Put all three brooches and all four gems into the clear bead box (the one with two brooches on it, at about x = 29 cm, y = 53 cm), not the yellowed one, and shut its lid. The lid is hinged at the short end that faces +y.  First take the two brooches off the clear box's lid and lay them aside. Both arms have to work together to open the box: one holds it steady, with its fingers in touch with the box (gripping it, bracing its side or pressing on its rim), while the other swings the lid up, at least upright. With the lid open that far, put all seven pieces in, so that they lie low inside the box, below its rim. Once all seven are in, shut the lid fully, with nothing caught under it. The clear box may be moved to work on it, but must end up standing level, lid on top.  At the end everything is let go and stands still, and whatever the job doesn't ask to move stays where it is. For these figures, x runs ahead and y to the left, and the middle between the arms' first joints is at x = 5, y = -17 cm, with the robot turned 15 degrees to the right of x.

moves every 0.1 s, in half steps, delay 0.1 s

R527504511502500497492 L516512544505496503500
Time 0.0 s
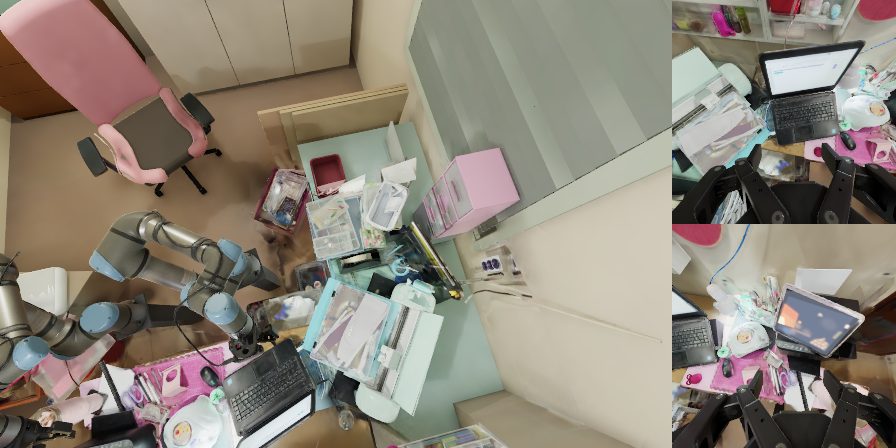C574 R285786161517588456408498461088 L438784228519588455408500461088

R553506521504500491492 L534522590508490506500
R598512544510498485484 L551532630512486508500
R622514559512498482492 L550532634512486508500
R635516578515498481484 L551534640512486511500
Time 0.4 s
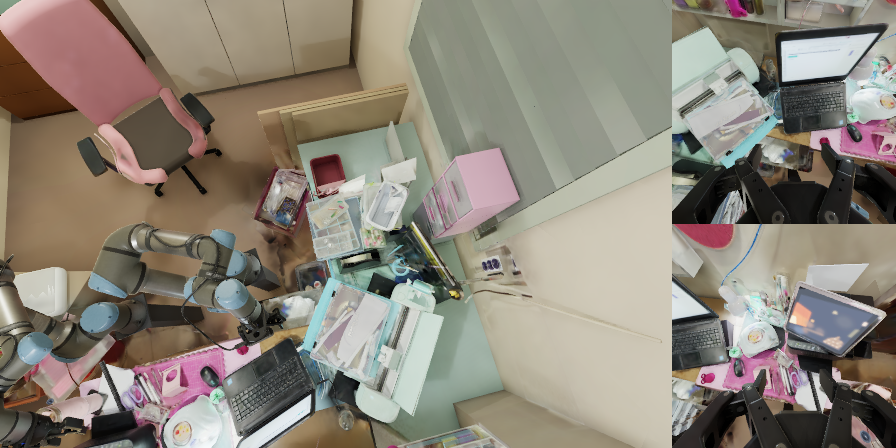C574 R300788168524589461409508460072 L446789248518591462411499455088

R629518588517498482491 L553534641512484511500
R619518599518498483483 L554534642513484509500
R615518605520498484491 L554532642513486509500
R605516616522498486484 L552534643515486510500
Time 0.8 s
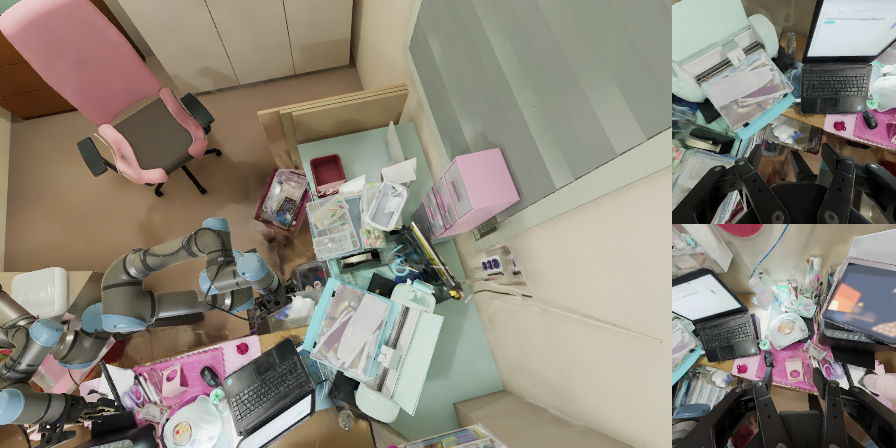C574 R323791185534590471411522461054 L456795274516595472416498446088

R598516620523498487492 L552536643514486512500
R585518629524498489484 L554534642513484509500
R579518634523498491491 L554536642512484511500
R563518643523498494483 L553536644512484511500
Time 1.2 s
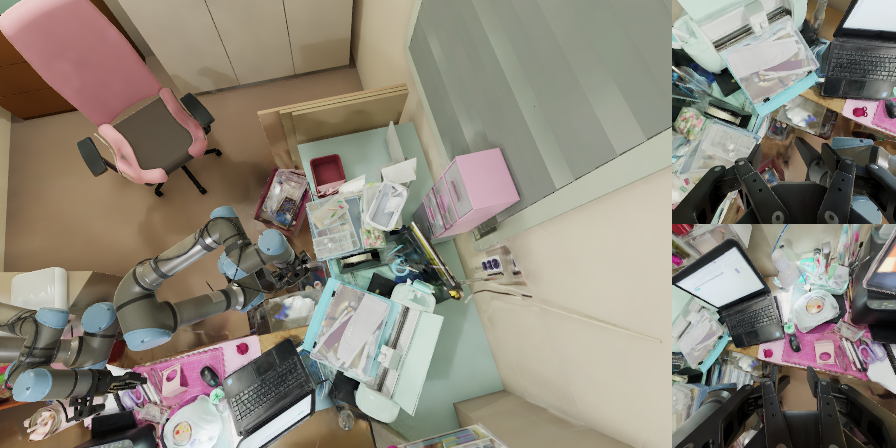C574 R337794205540590484413532464042 L464801296512597480421497439088

R556518648525498495491 L552536643514486512500
R540518649527498499484 L553532644513486509500
R533518652526498501491 L554532642513486509500
R517514626522498503483 L553532644513484509500
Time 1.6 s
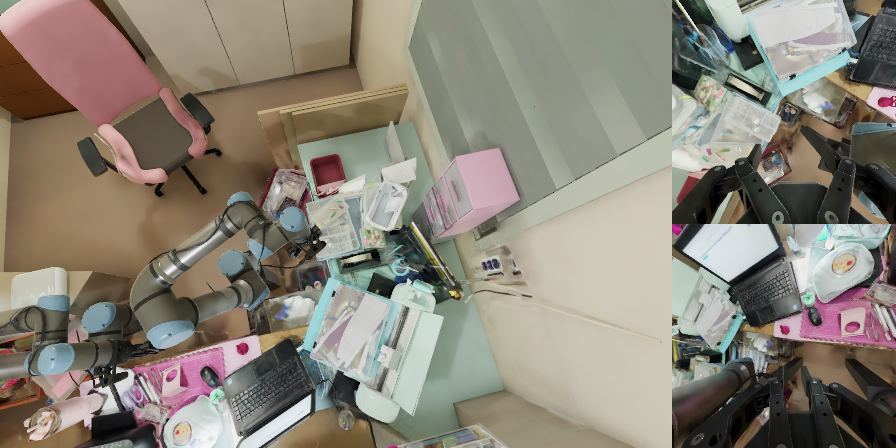C574 R347798232542591499414540468025 L474807322507599489427498432088

R508512599515500503491 L553534641513484509500
R501506549509500501492 L550532634513486509500
R501504520 L547530628512488508500
L529516579508492506500
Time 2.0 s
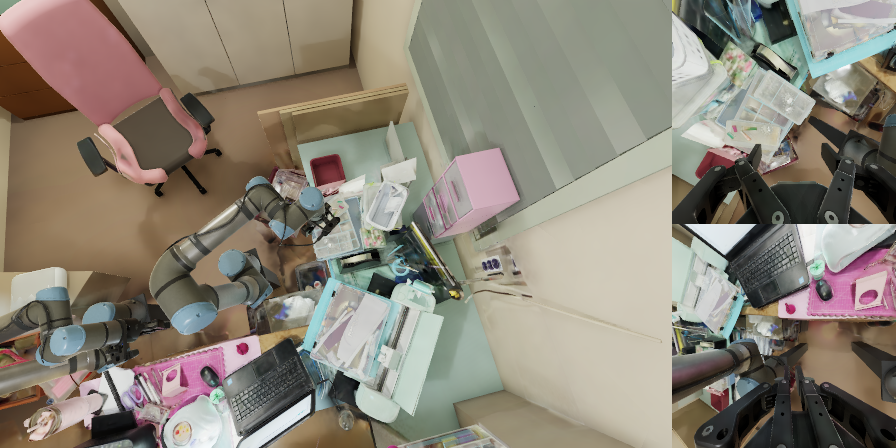C574 R349800248541591507414542472013 L484814350501600499434500425088

L511506534503496502500
hold
hold
hold
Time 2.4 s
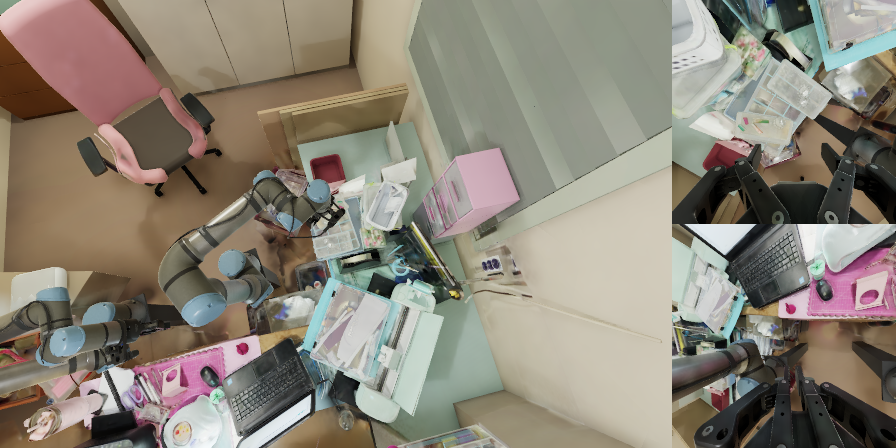C574 R349800248541591507414542472013 L485815354500600500435500424088

L505514489500500500493
L506530477500500500493
L509564453500502500477
L510584442500504500484
L513598430500504500469
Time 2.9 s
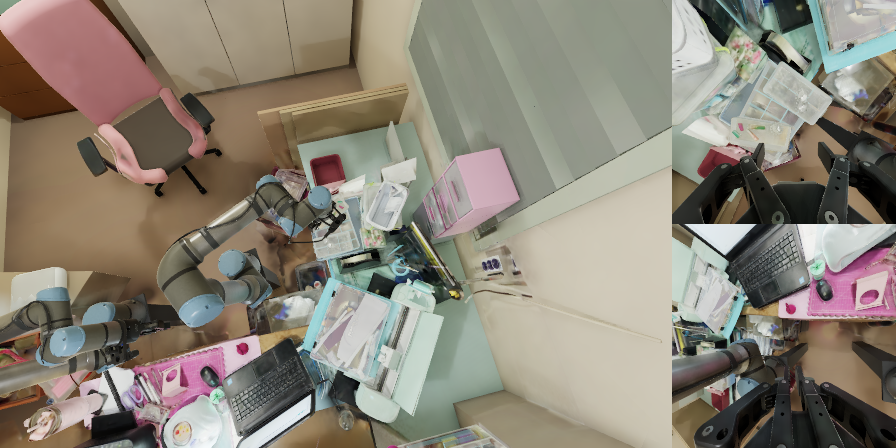C574 R349800248542591507414542472013 L487824348500600500435500424065

L514598432500504500483
L511580445499502502478
L508560460499502502492
L503528481500500500493
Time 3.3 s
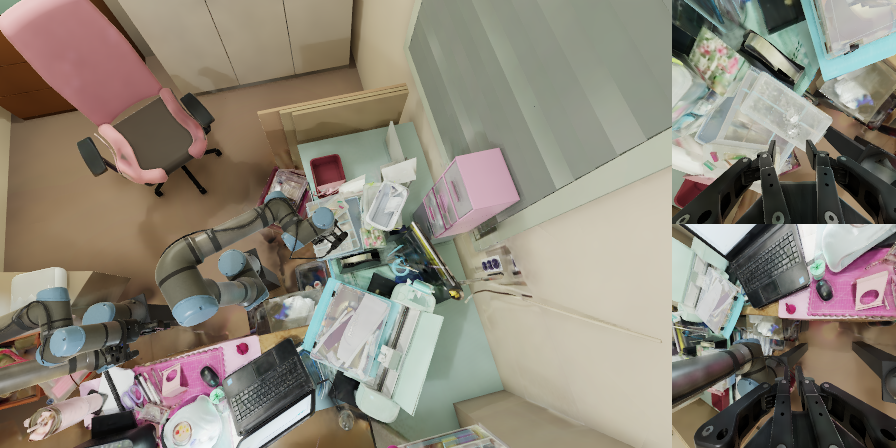C574 R349800248542591507414542472013 L489839337500600500433500425042

L501514491
hold
hold
hold
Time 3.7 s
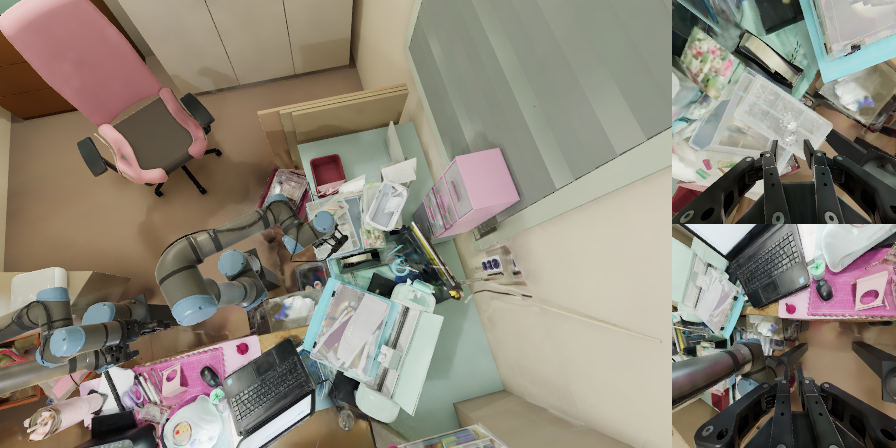C574 R349800248542591507414542472013 L489840336500600500433500426042

L498516499
L496532499
L497540501
L500536500
L500524500
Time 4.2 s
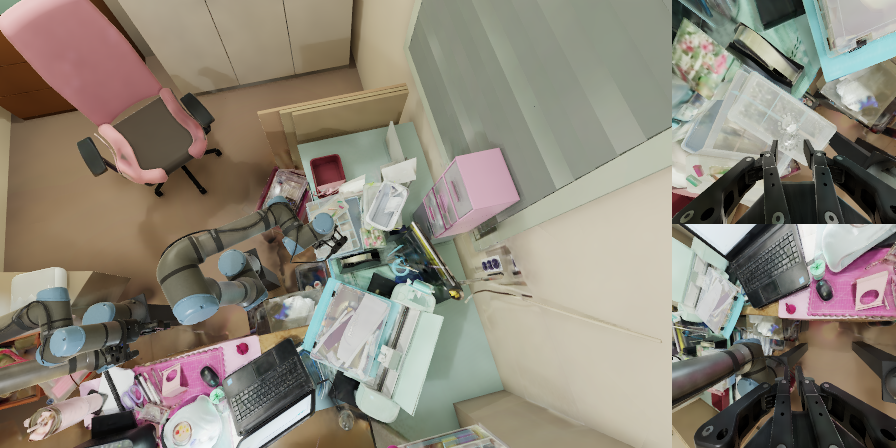C574 R349800248542591507414542472013 L489846336500600500433500426042

L498516499
L500508500499500502469
L500506500499500502469
L500502500500500500470
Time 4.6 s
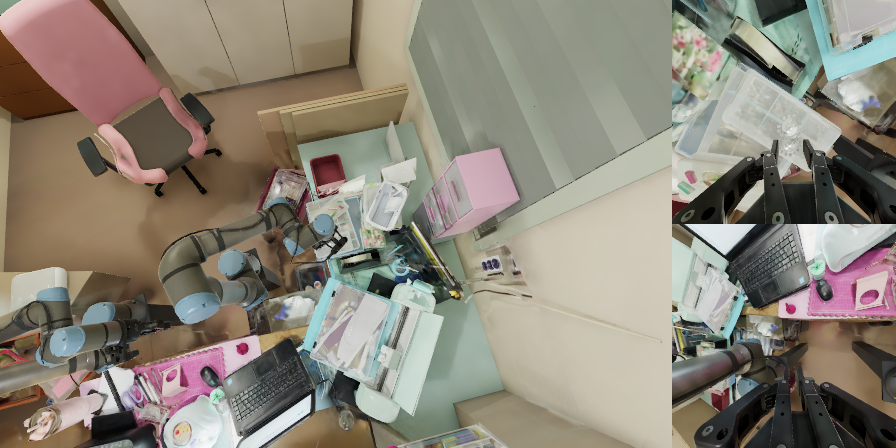C574 R349800248542591507414542472013 L489848336500600500433500425033

L500500500500500500485
L500500500500500500488
L500500500500500500488
L502500501500500500488
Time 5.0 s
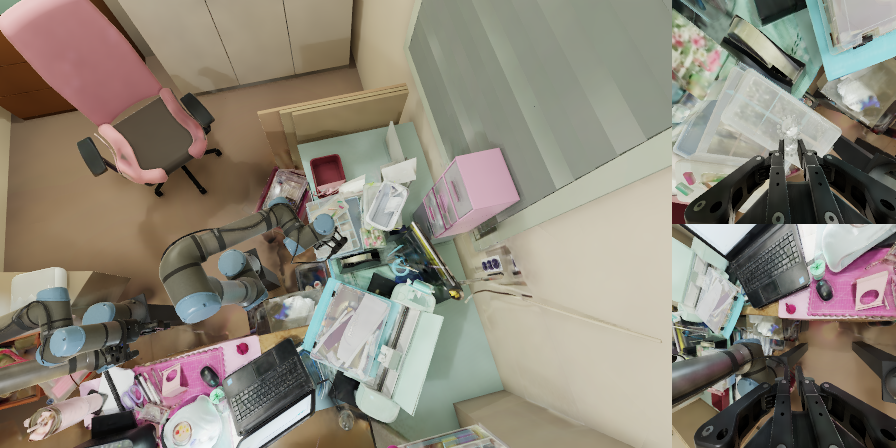C574 R349800248542591507414542472013 L489848336500600500433500425022

hold
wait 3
L498478503
L498458506
L486452546
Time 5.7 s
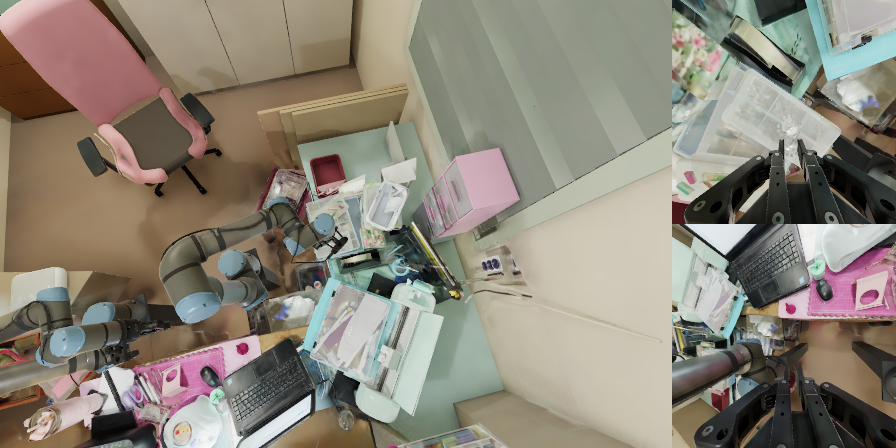C574 R349800248542591507414542472013 L489845336499600500433499425022

L473466583
L460482618
L459492619
L465514604
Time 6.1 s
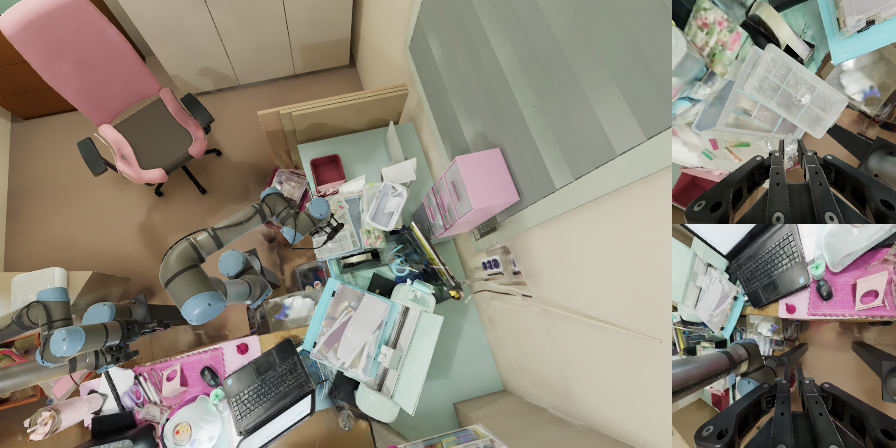C574 R349800248542591507414542472013 L483841354500600500433499425022

L473534583
L486544543
L493544517
L498528499500500500514
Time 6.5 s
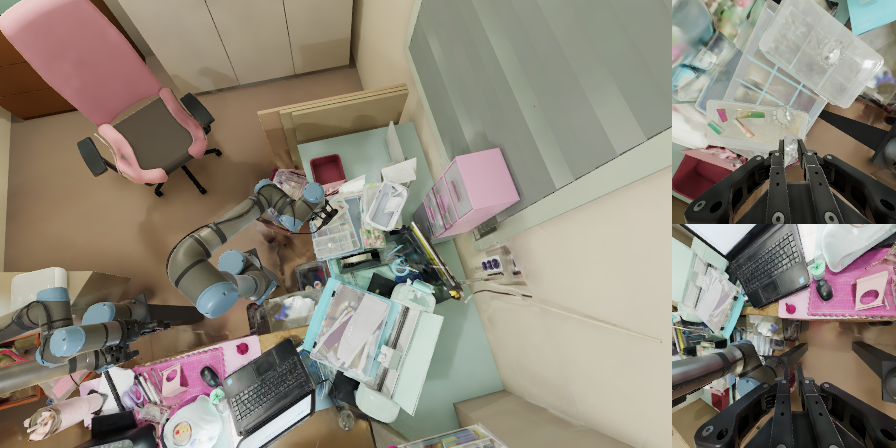C574 R349800248542591507414542472013 L479847365500600500433500425022

L498514499500500500508
L500502500500500500508
hold
hold
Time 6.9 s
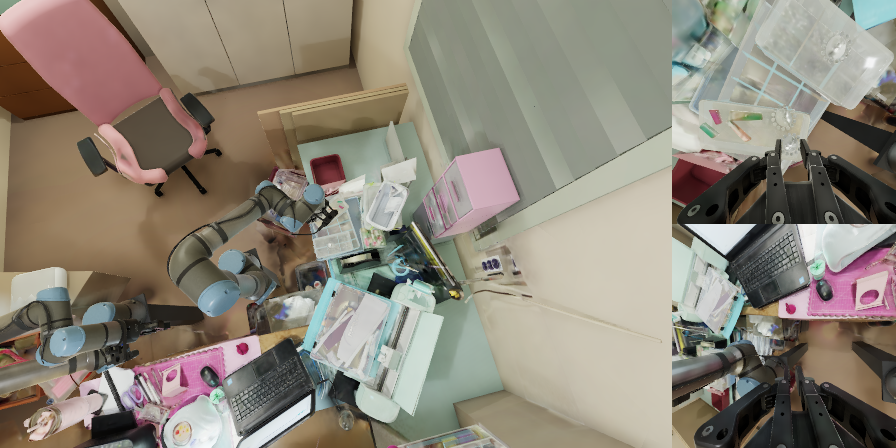C574 R349800248542591507414542472013 L479849365500600500433500425030

hold
hold
L501480498
L501462498
L515450467500504500500
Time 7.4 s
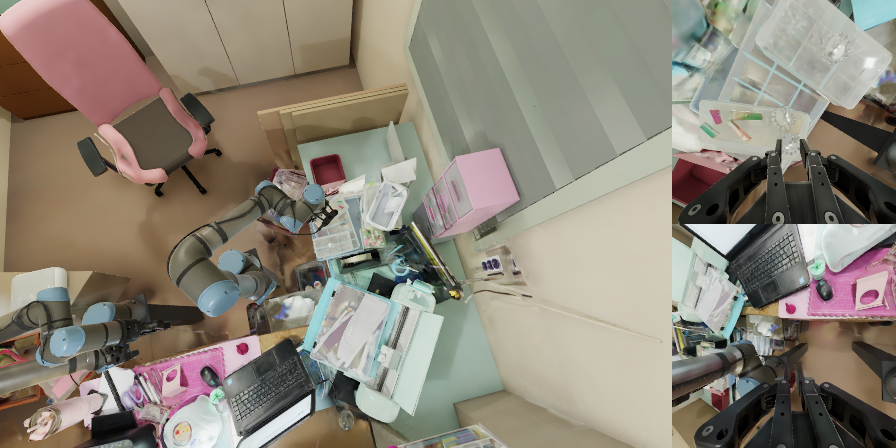C574 R349800248542591507414542472013 L479846364500600500433500425030

L529456435500506500500
L545474403501508498506
L550488396501508498506
L552498390500508500509
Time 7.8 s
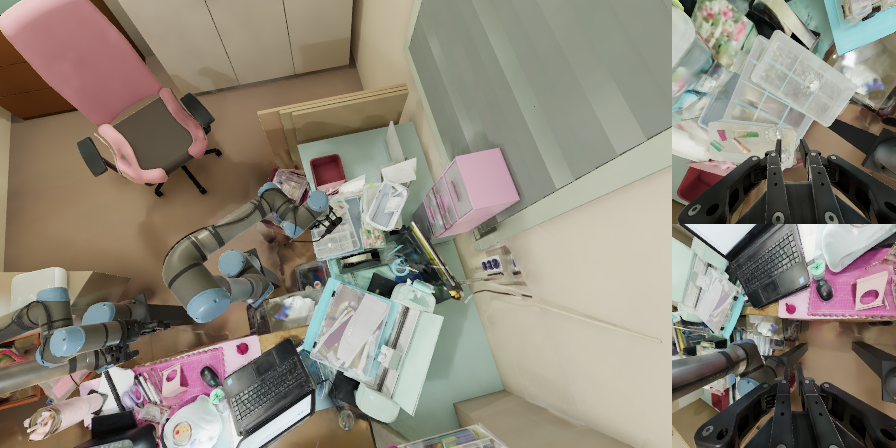C574 R349800248542591507414542472013 L486841350500600500430500428036

L549500391500508500500
L540500411500506500505
L531500432
L517498468
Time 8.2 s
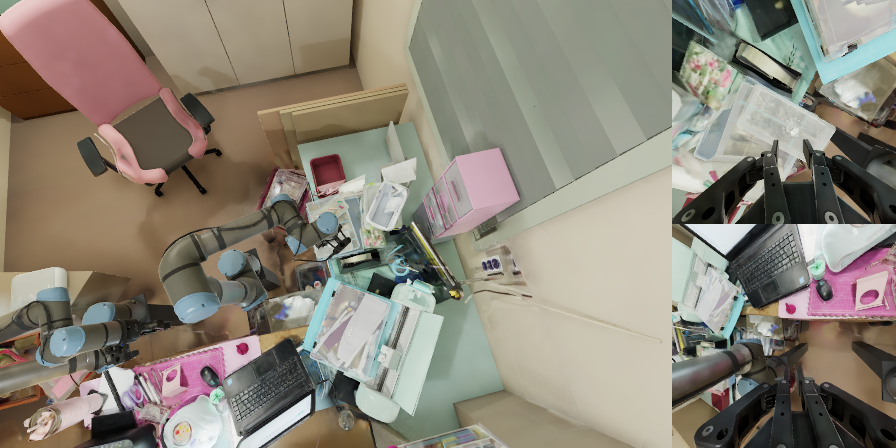C574 R349800248542591507414542472013 L494841333500600500427500431041

L507500486
hold
hold
L499514502500510500500
L497530501500518500500
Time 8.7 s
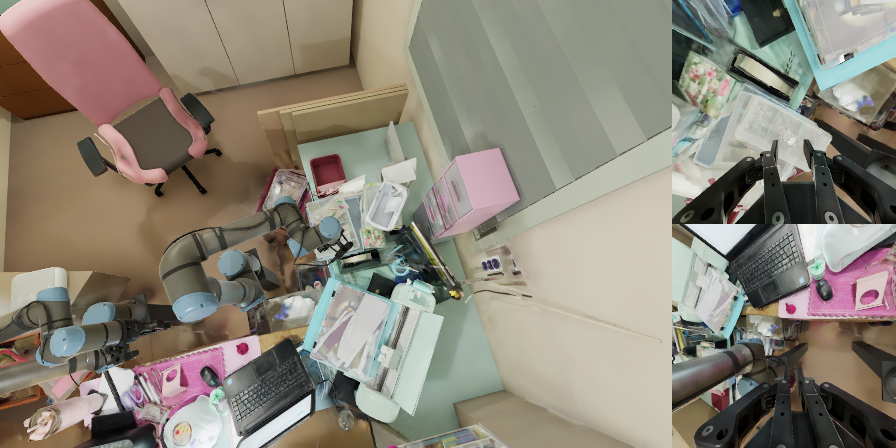C574 R349800248542591507414542472013 L495841331500600500427500432041

L497540501500516500500
L498538499
L500526500
L498518499
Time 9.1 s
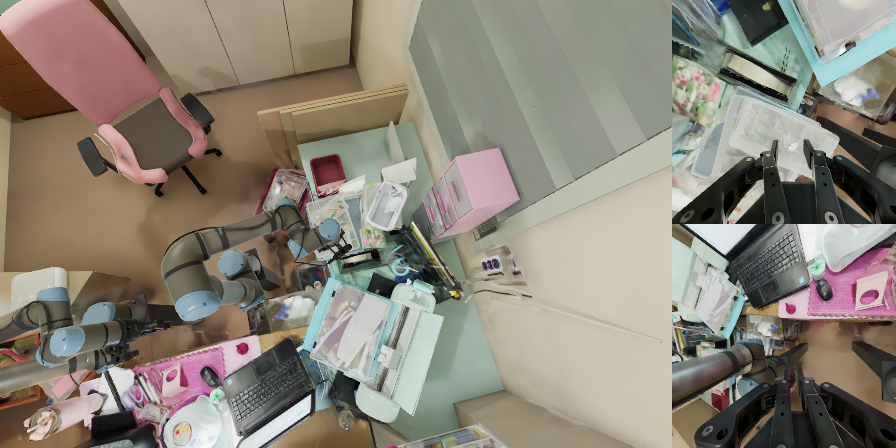C574 R349800248542591507414542472013 L495847331501600500422501437041

L498508499499498502469
L498506499499498502469
L498502499500500500470
L500500500500500500485
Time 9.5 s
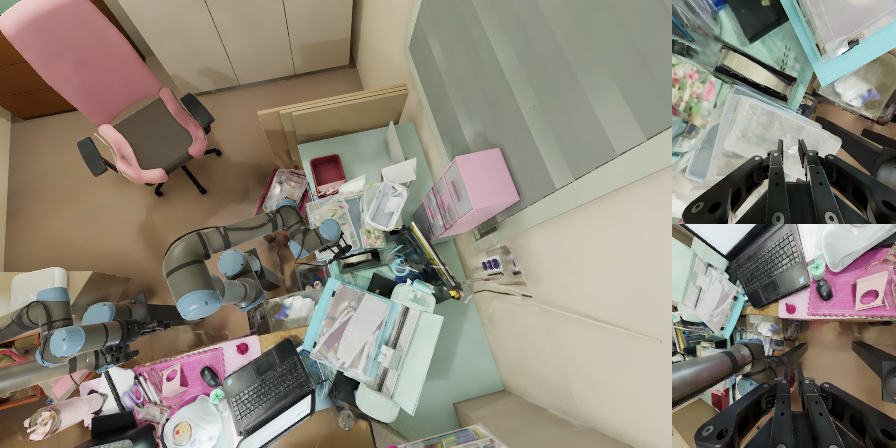C574 R349800248542591507414542472013 L495848331500600500422500437023

L500500500500500500488
L500500500500500500488
L500500500500500500488
hold
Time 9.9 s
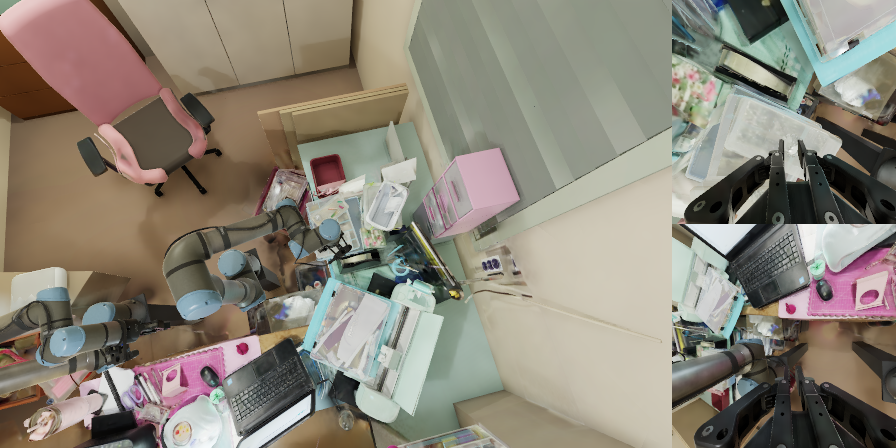C574 R349800248542591507414542472013 L495848331500600500422500437023

hold
hold
hold
L501480503
L499458504500496500490
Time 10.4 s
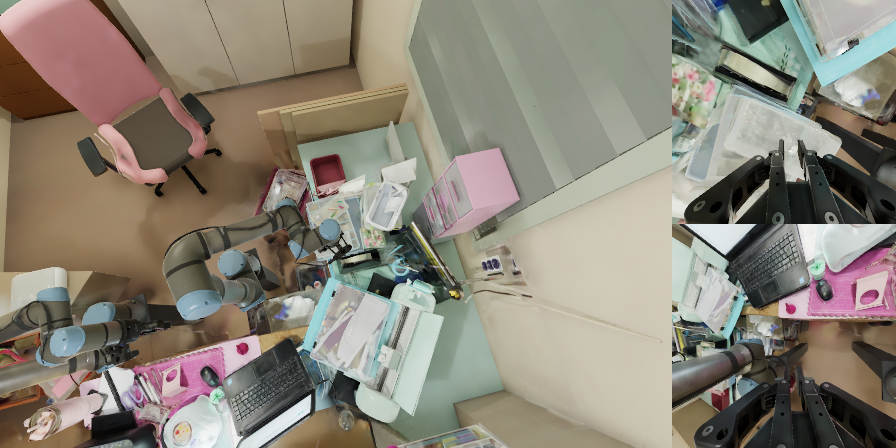C574 R349800248542591507414542472013 L494848331500600500422500437023

L491452547500464500490
L484464585500430500490
L478484620500404500490
L477492621500402500490
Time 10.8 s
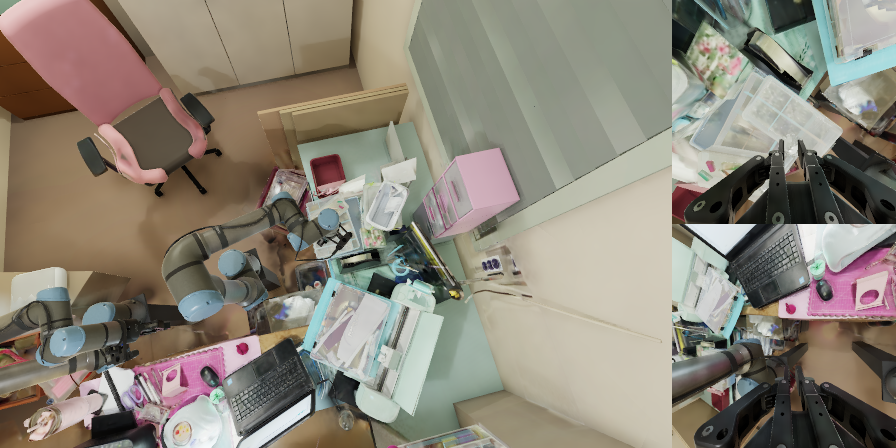C574 R349800248542591507414542472013 L493841341500600500443500418023

L473500626500400500490
L473500626500400500490
L481518605500416500490
L483534583500432500490
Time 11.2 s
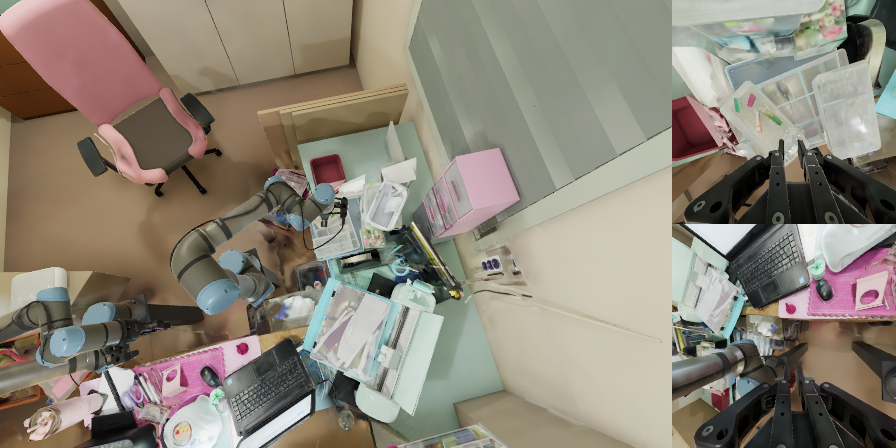C574 R349800248542591507414542472013 L487841366500600500509500400023

L493544543500464500490
L495544518500484500490
L501528498500500500514
L499512497500500500508
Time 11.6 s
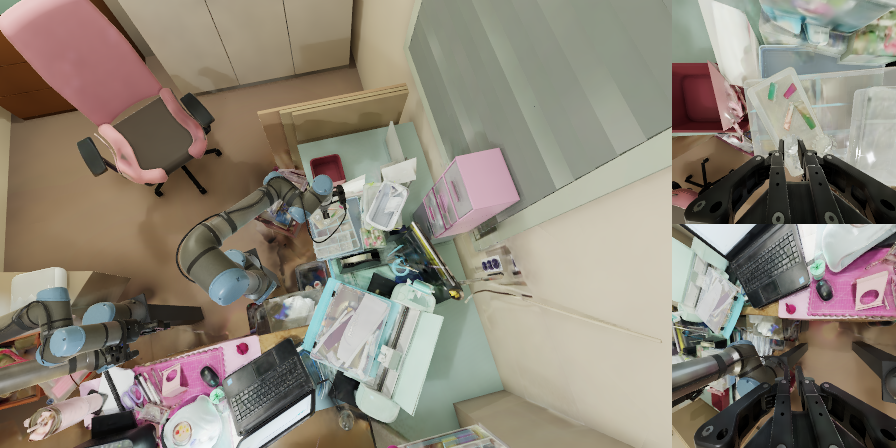C574 R349800248542591507414542472013 L487849372500600500525500403023

L499502497499500502508
hold
hold
hold
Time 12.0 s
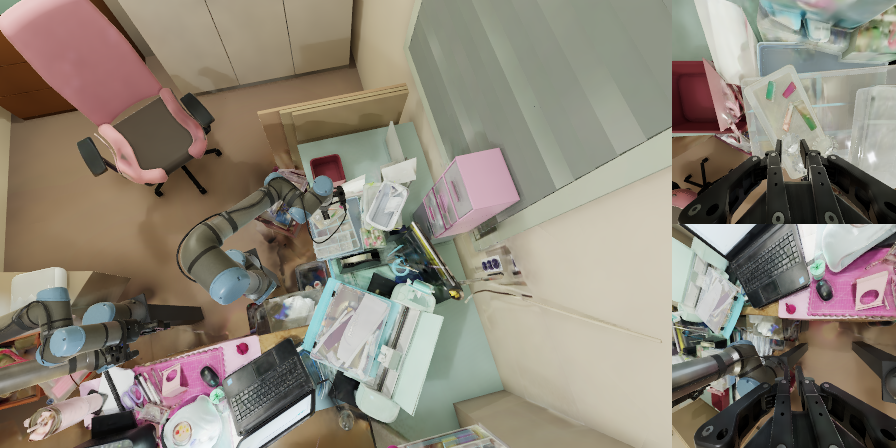C574 R349800248542591507414542472013 L486849372500600500525500403030

hold
L499478497
L498458496
L482452459501502498492
L466462425501502498492
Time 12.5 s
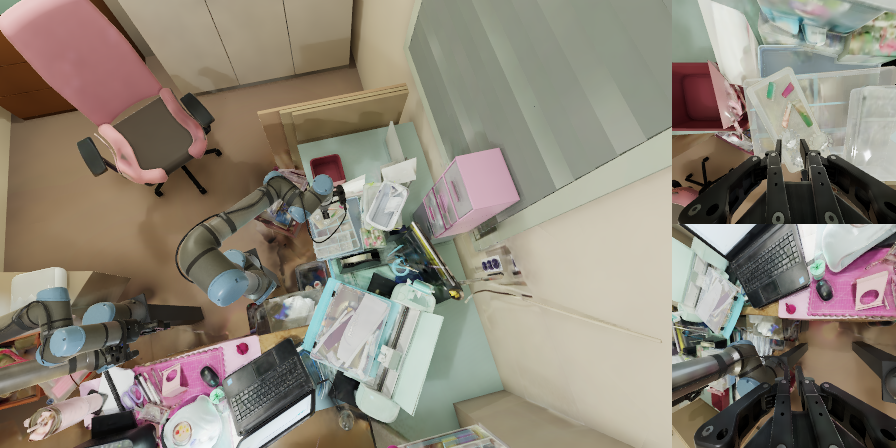C574 R349800248542591507414542472013 L486843370500600500524500403030

L452482389500500500484
L449494385499500502491
L446506380500500500483
L446508382500500500491
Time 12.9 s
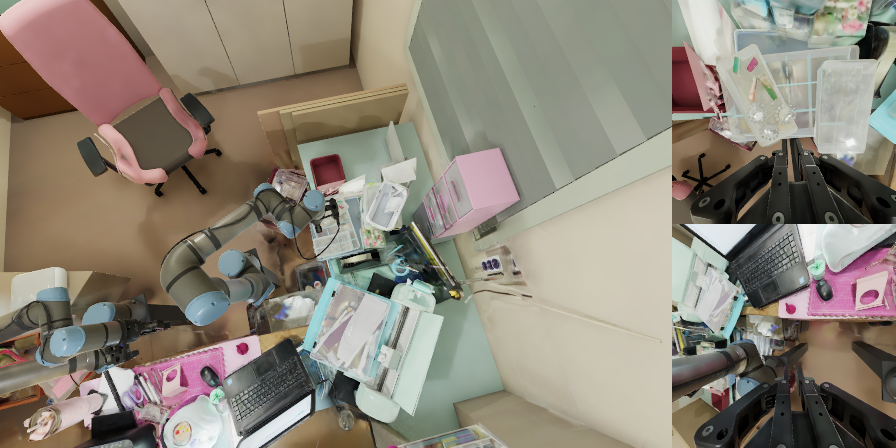C574 R349800248542591507414542472013 L478841352500600500524500403014

L456508404500500500487
L467506423500500500495
L482504462500500500495
L491504482
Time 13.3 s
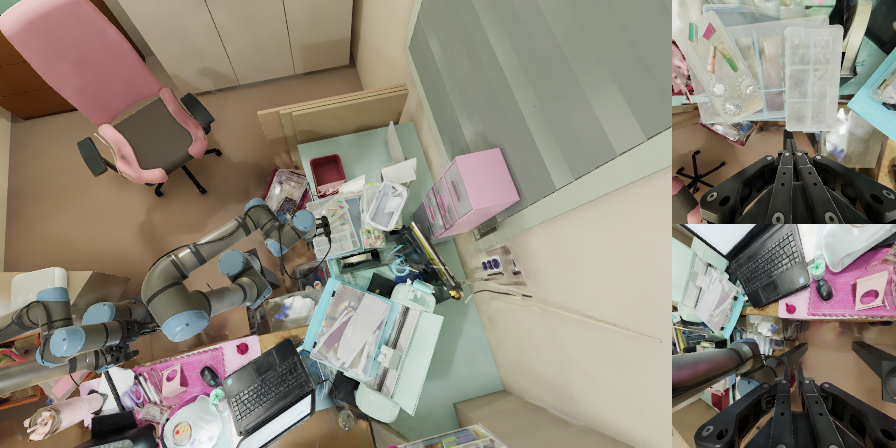C574 R349800248542591507414542472013 L470842335500600500524500403000

hold
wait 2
L498522499
L498542499
L502556501
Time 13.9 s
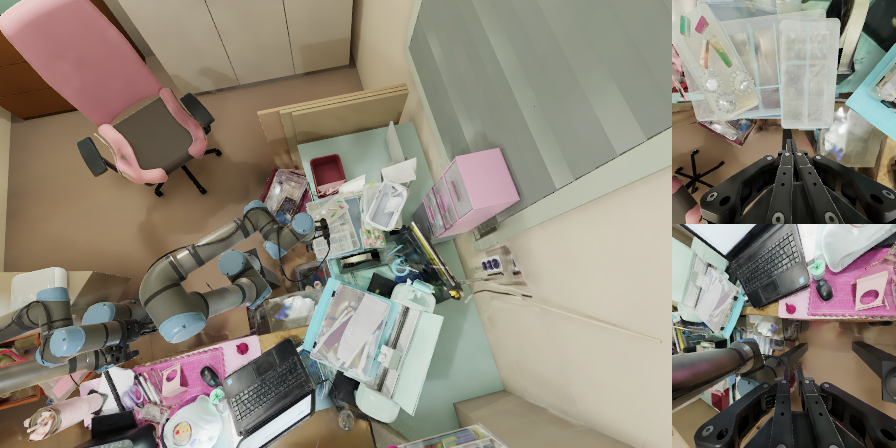C574 R349800248542591507414542472013 L470844334500600500524500403000

L506554502
L514536507500504500500
L519520511500508500500
L525504517500516500500
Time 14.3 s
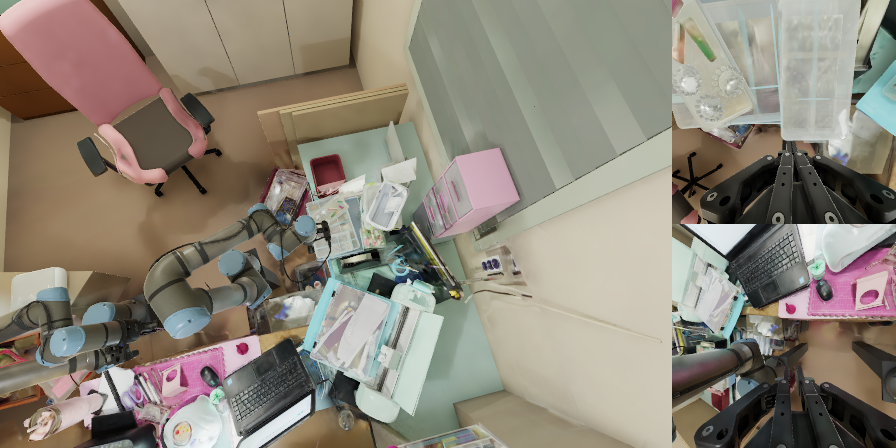C574 R349800248542591507414542472013 L472853335500600500522500402000

L527500521500518500500
L529498522500520500500
L530498520500520500500
L530498520500520500500
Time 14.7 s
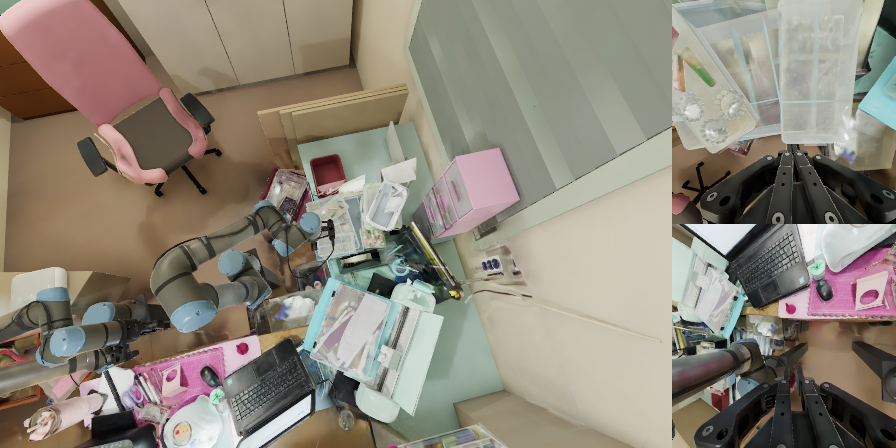C574 R349800248542591507414542472013 L476853339500600500512500401000

L528498519500520500500
L512484511500512500500
L496466502
L491444499
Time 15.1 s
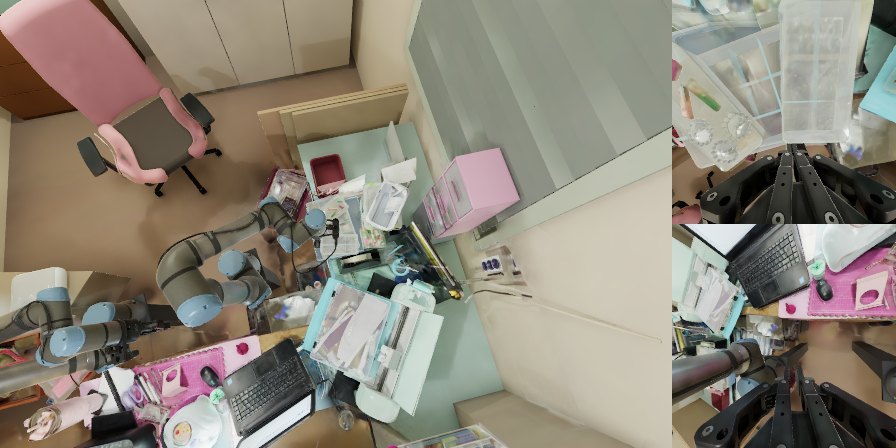C574 R349800248542591507414542472013 L479851341499600499502499400000

L497434501
L502454501
L500480500
hold
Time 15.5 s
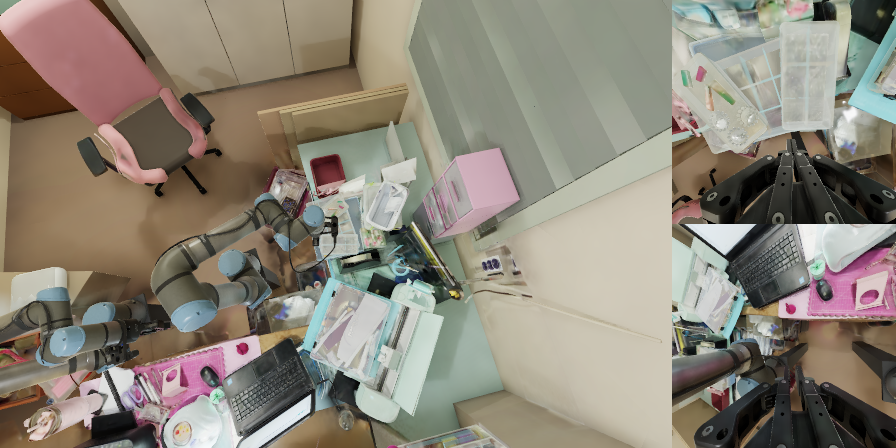C574 R349800248542591507414542472013 L479843341500600500502500400000

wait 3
R515504524503502502500 L528498494509498504500
R530508549505504503500 L555496489517498507500
R557512591507508504500 L603494479528496512500
R573512611507510504500 L623494474534496513500
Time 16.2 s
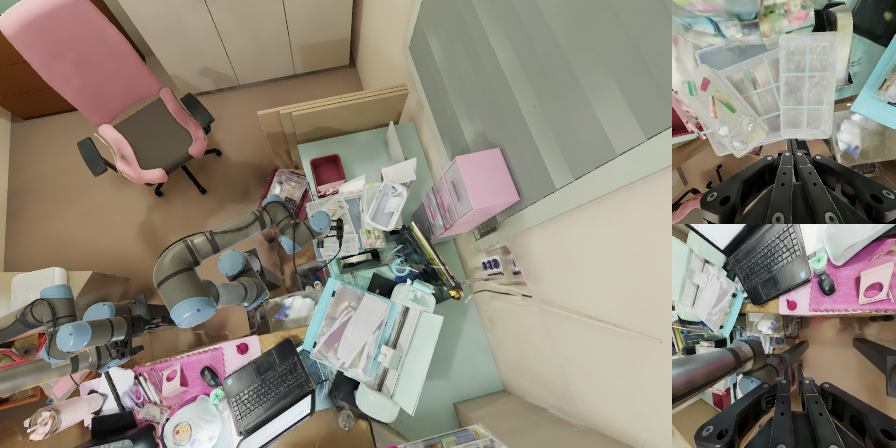C574 R353801255540591509412541475013 L487842339496600509503509400000

R585512629507514504500 L641500469539494517500
R585510629505518503500 L637506471539496517500
R588510628502522501500 L637512471539496517500
R590510625500526500500 L635518470538498516500
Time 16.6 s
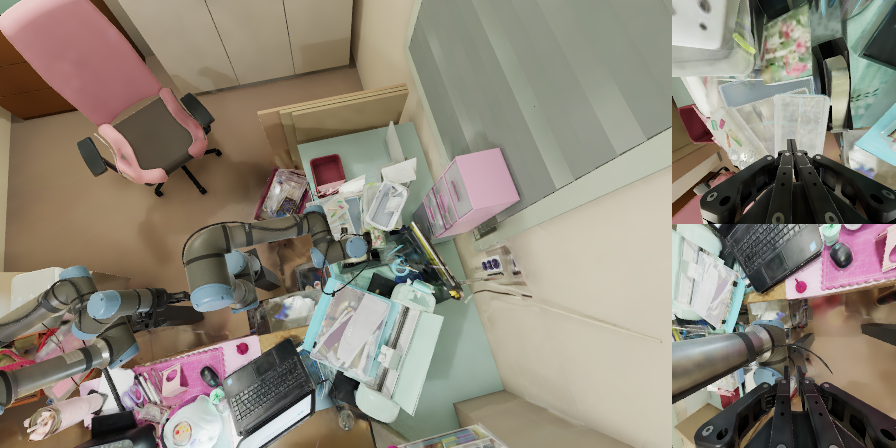C574 R369803279538592507409539486013 L513842334485593533504534406000

R596512619501530496500 L614518473532496514500
R601514615500534493500 L593516480526498512500
R609520606501540491500 L548508489514498507500
R615524601501544491500 L521504494506500502500
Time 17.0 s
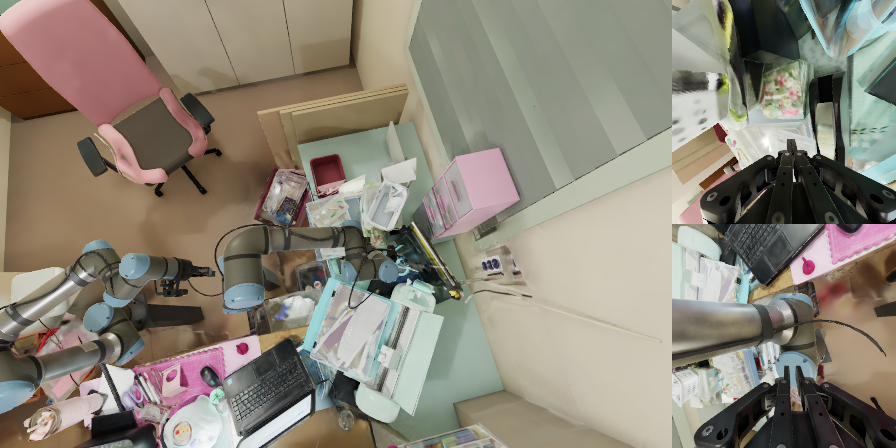C574 R385806297541591500409541502013 L529845330478585547502549413000

R622534588505548489500
R625540579506548487500
R631550563510552485500
R634554555511552483500
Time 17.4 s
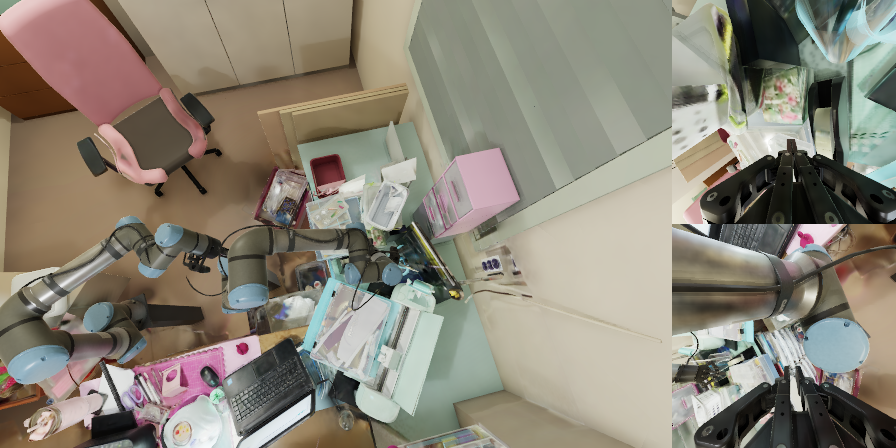C574 R407812313546588489417547530013 L531845330478585549502550414000

R635562539514554483500
R635564535515552481500
R635570525518552481500
R635574525519550479500
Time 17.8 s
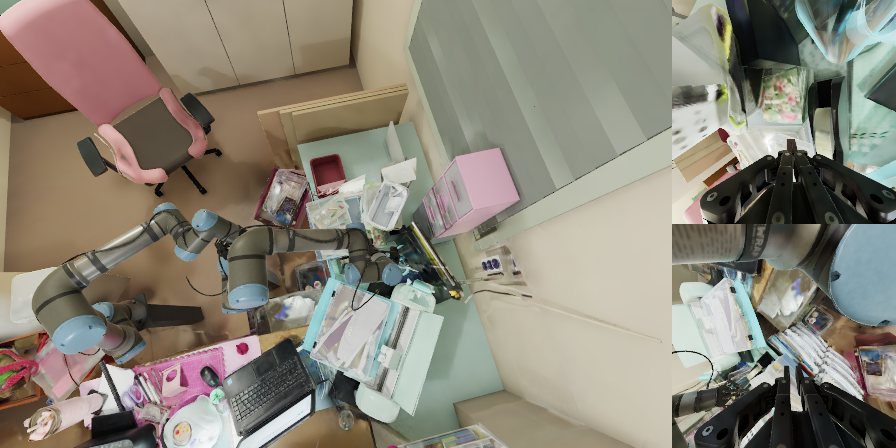C574 R432824321550584480438551559013 L531845330478585548502550413000

R634576519523550477500
R633578521525550473500
R631580520527548470500
R630580522527548467500
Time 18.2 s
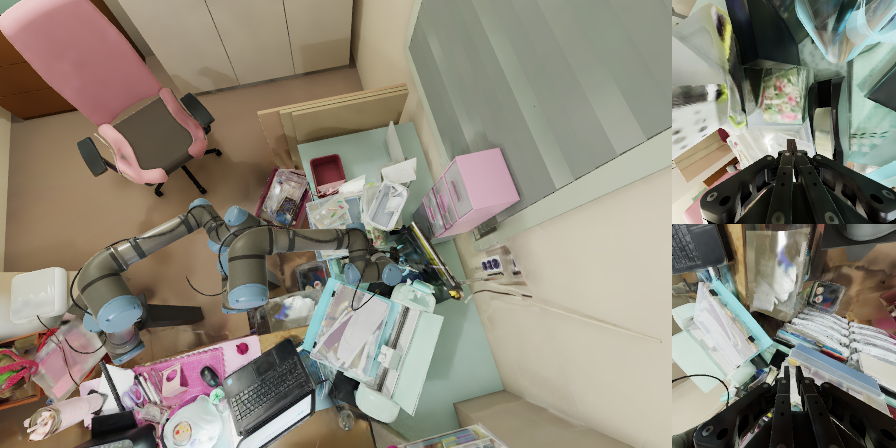C574 R459840325557578475473547584013 L531845330478585548502550413000

R607566516524538471500
R583552512519530474500
R540526505511514488500
R518510502503506495500
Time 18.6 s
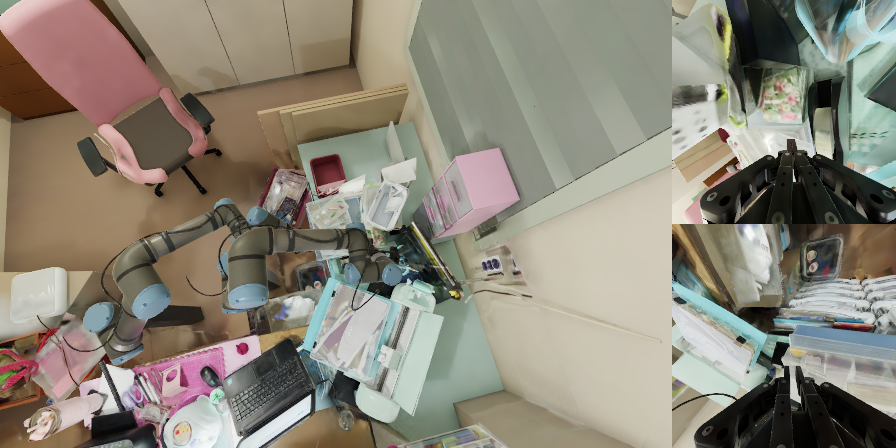C574 R474849328563573472496538592013 L531845330478585548502550413000

hold
R502496501
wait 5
R512506501 L499518502
R523512501 L497534501
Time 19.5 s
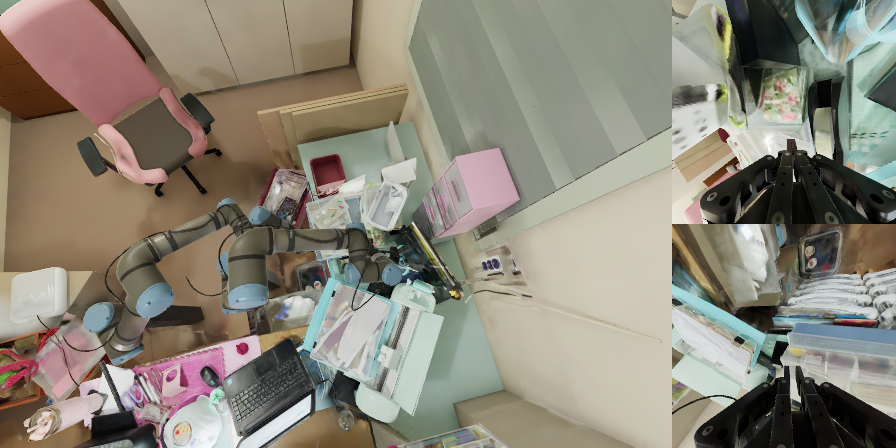C574 R476850328563572472498538593013 L531845330478585548502550413000

R529514500 L494546501
R524512499 L493544500
R518508498 L488532499
R516506498 L486518500
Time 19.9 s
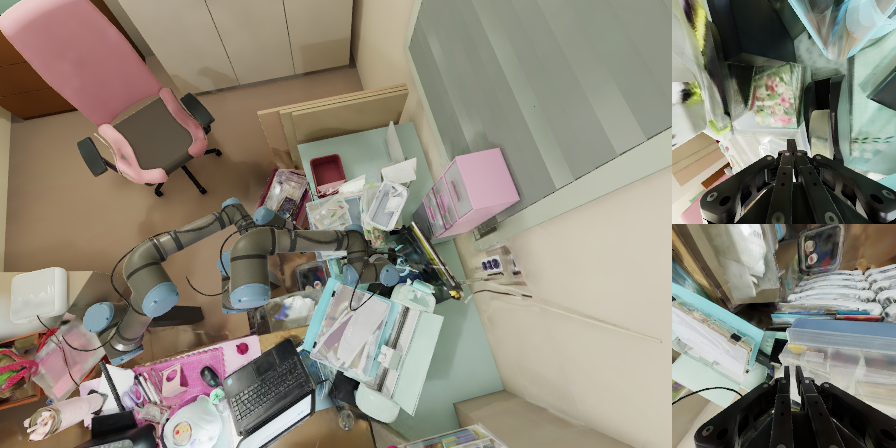C574 R481851328564572472498538593013 L529853330478585549502550413000

R508504498 L489508502
R504504501 L496502502
R501504498
R501504498
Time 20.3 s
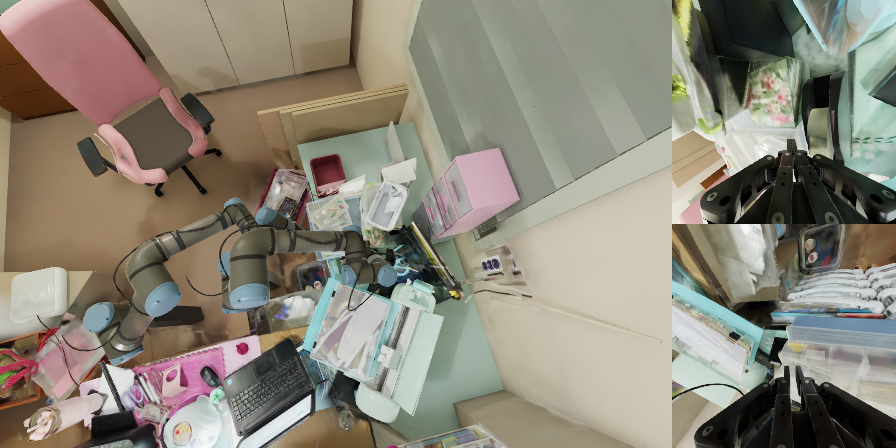C574 R482851328563572472498538593013 L528853330479585549502550413000

R499504497
R499504497
R499504497
R501504498
R499504497
R499504497
R499504497
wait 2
R504502498
R505502496
R504502498
R502502497 L496502502
R502502497 L496502502
R502502497 L496502502
R502502497 L496502502
R502502497 L496502502
R502502497 L496502502
R502502497 L494502501
R502502497 L494502501
R502502497 L494502501
R502502497 L494502501
R502502497 L494502501
R502502497 L494502501
R501494496 L494502501
R502484494 L494502501
R503472495 L494502501
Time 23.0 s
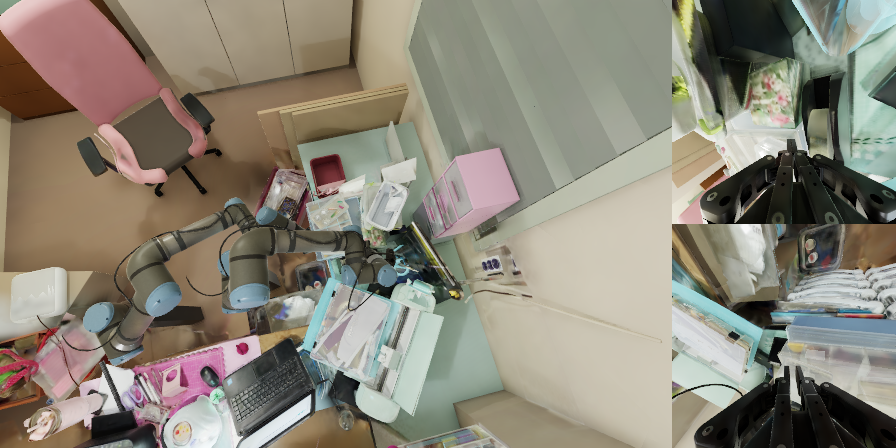C574 R482851328563572472497538592013 L528853330479585549502550413000

R505460496 L496502502
R507454497 L496502502
R508454496 L496502502
R509454497 L496502502
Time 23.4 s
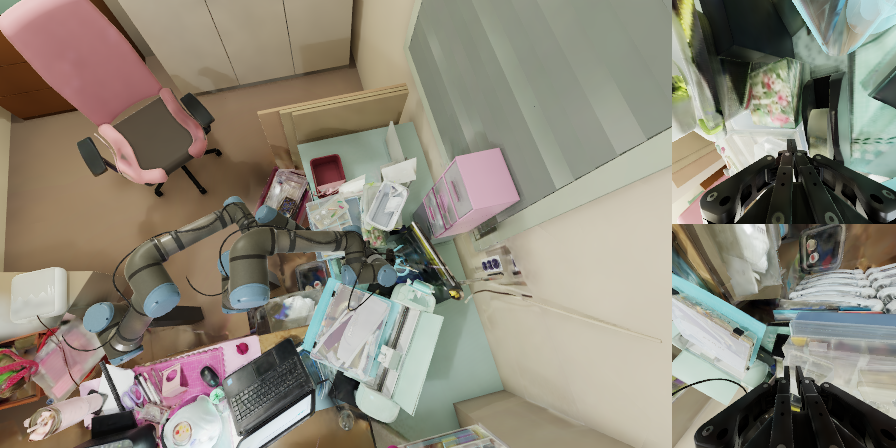C574 R483845328563572472497538592013 L528853330479585549502550413000

R512456496 L496502502
R514458497 L496502502
R515460496 L496502502
R518462495 L494502501
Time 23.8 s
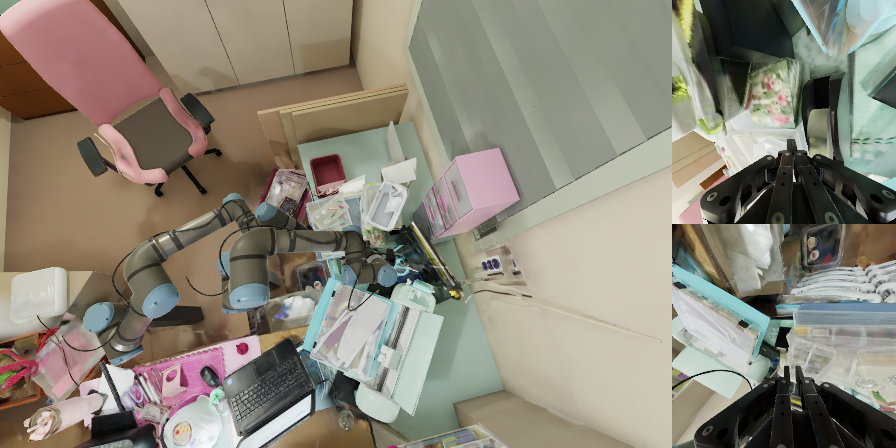C574 R484839328563572472497538592013 L529853330479585548502550413000

R519464493 L494502501
R521468494 L496502502
R519476493 L496500502
R515476496 L496500502
